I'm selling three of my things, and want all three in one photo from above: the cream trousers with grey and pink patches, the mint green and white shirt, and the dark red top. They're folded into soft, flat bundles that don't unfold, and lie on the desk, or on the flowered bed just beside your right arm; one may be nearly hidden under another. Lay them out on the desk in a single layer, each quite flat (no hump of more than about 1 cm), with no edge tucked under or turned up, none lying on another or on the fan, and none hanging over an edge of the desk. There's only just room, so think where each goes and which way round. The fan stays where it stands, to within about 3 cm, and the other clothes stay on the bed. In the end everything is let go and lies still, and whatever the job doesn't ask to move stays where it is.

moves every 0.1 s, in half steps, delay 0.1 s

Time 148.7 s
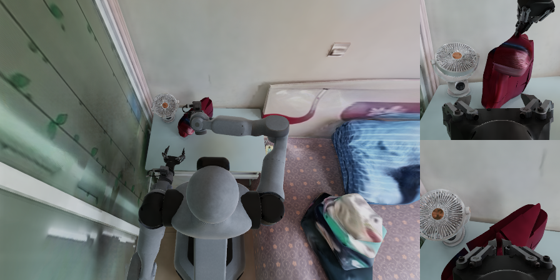C561 R478774450487569571599502517010e575709377 L448794403515524596599498485090e427775241

R538532462495498497492
R548536458
R549534462495500497492
R544538459493500497492
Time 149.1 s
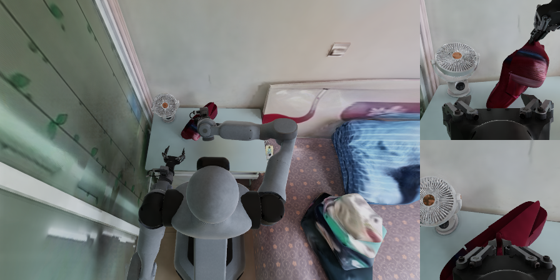C561 R485779444487570570599501517010e583710374 L448794403515524596599498485090e427775241

R544540459493498497492
R544542459493498497492e537496483
R542544459493498497492e535492484
R544542459493498497492
